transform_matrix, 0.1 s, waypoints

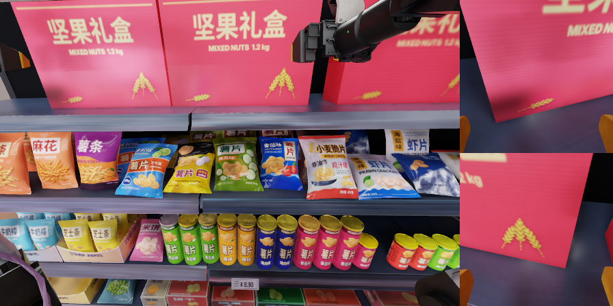R 375 -188 133, 94 24 -24, 25 -97 -1, 93. L 377 556 131, 95 -27 -18, -27 -96 3, 93. Camera -132 -7 111, 91 5 -40, 4 -100 -2
right matrix: 0.235 0.246 0.940 0.375 0.054 -0.969 0.240 -0.188 0.970 -0.005 -0.241 0.133; gripper: 0.093
left matrix: 0.179 -0.269 0.946 0.377 -0.023 -0.963 -0.270 0.556 0.984 0.027 -0.178 0.131; gripper: 0.093

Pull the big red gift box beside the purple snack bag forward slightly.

done
